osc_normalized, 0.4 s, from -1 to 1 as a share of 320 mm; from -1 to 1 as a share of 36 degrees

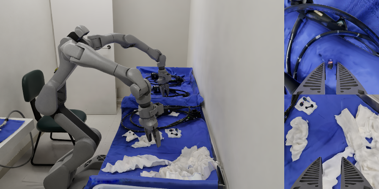R 527 -480 116, 19 19 -96, 69 -72 0, 60. L 580 518 18, 15 -4 -99, -75 -66 -9, 35. Camera 577 -1711 835, -9 94 -34, 100 9 0

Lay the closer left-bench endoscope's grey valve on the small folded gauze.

[0.000, 0.000, 0.000, 0.000, 0.000, 0.000, -0.03, -0.003, 0.005, -0.002, 0.001, 0.006, -0.006, 0.59]
